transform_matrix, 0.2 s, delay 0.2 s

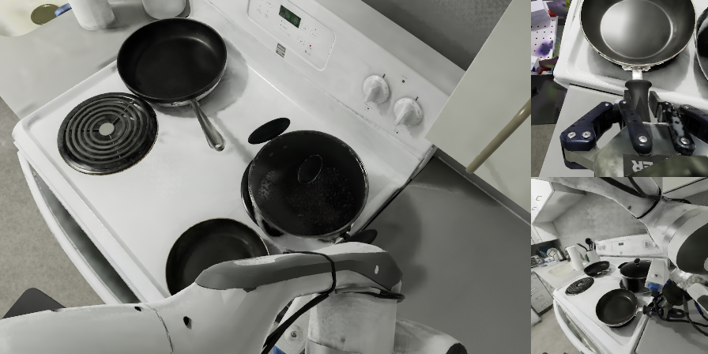R 385 -260 57, 3 58 -82, 100 -8 -2, 32. Camera 260 -288 825, 40 23 -89, 49 -87 0
matrix: 0.081 0.996 0.032 0.385 0.812 -0.085 0.578 -0.260 0.578 -0.021 -0.816 0.057; gripper: 0.032

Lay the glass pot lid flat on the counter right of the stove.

matrix: 0.069 0.997 0.041 0.387 0.803 -0.080 0.590 -0.257 0.592 -0.008 -0.806 0.054; gripper: 0.053
